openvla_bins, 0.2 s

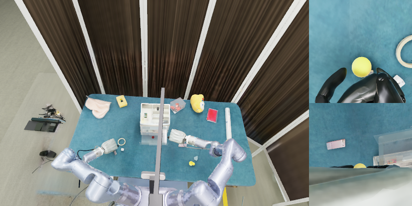R 143 243 1295, -2 34 94, -98 -20 6, 19, tips -4 98 107, -20 119 135, -23 80 86, -37 79 75, -49 78 59. L -323 335 1358, -5 59 81, 86 -38 33, 47, tips 26 89 116, 45 130 135, 40 80 83, 47 80 63, 64 78 56. Camera 1352, 2 -57 -82

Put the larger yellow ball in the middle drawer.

89 127 131 141 119 118 23 128 128 128 128 128 128 128 128 128 128 128 128 128 128 128 129 135 137 128 128 128 134 128 128 128 128 128 128 128 128 128 128 128 128 128 128 128
